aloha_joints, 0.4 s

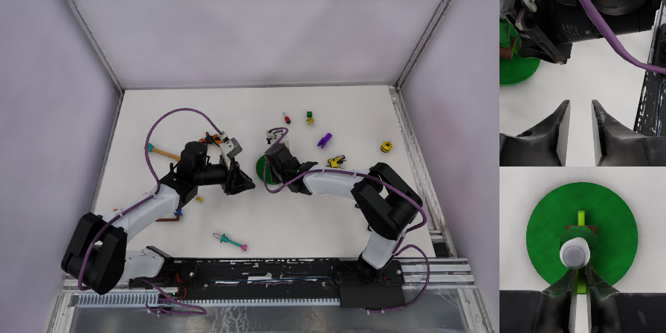R joints 43 102 55 -1 20 21, 335 -48 45, 68 19 -70, 27 -96 -1, 9. L joints -29 75 37 10 44 -5, 239 39 159, 22 -92 -33, -84 -35 41, 21. Camera -150 17 968, 48 2 -88, -1 -100 -3
[-0.502, 1.303, 0.650, 0.177, 0.769, -0.086, 0.24, 0.756, 1.782, 0.957, -0.012, 0.349, 0.358, 0.10]

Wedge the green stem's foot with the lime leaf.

[-0.502, 1.303, 0.650, 0.177, 0.769, -0.086, 0.23, 0.755, 1.782, 0.960, -0.015, 0.345, 0.357, 0.25]
